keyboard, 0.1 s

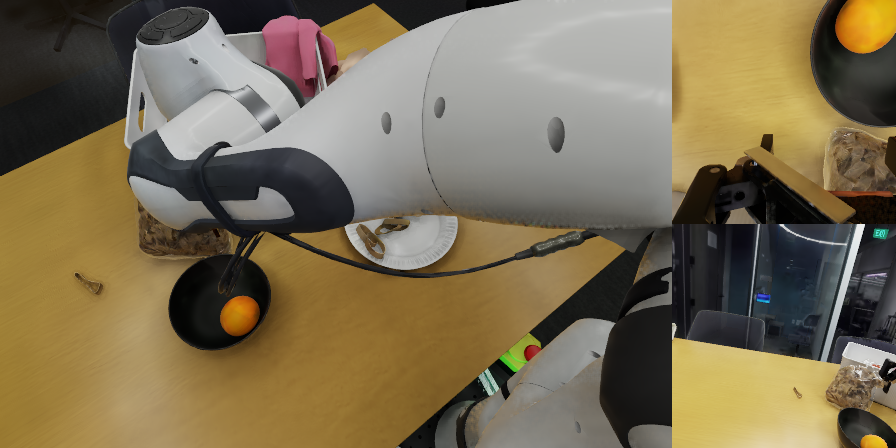R -150 599 341, 0 100 -3, -91 -1 -40, 79. Camera 763, 0 87 49, 100 0 0

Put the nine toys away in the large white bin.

> a1 f4 s12 q4 x1
